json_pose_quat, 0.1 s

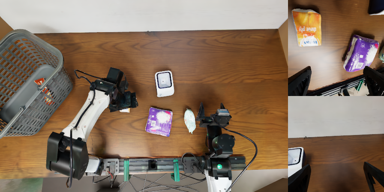R 242 -261 184, 99 -7 -9, -7 -100 2, 81. L 265 98 125, -3 -37 -93, 7 -93 37, 79. Camera 39 30 944, 32 0 -95, -2 -100 0
{"right": {"position": [0.242, -0.261, 0.184], "rotation": [0.031, 0.740, -0.016, 0.672], "gripper": 0.081}, "left": {"position": [0.265, 0.098, 0.125], "rotation": [0.189, 0.981, 0.033, -0.023], "gripper": 0.079}}

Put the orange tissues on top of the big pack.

{"right": {"gripper": 0.080}, "left": {"position": [0.305, 0.125, 0.121], "rotation": [0.003, 0.999, -0.032, -0.004], "gripper": 0.080}}
